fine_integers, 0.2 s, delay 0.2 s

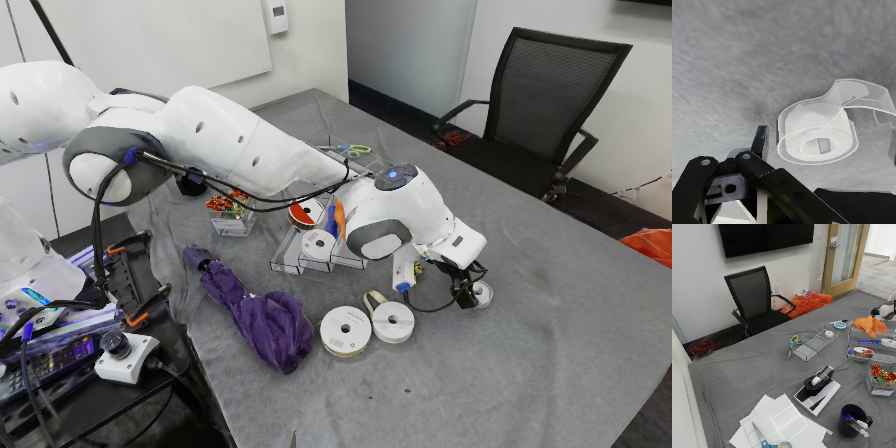R 731 -499 21, 42 -33 -85, 70 71 8, 86. Camera 269 -714 629, 39 62 -68, 82 -57 -6
73103,-49888,2089,10155,23868,-1919,8597

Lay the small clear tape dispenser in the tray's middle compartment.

73372,-50853,1808,10145,23655,-1867,8585
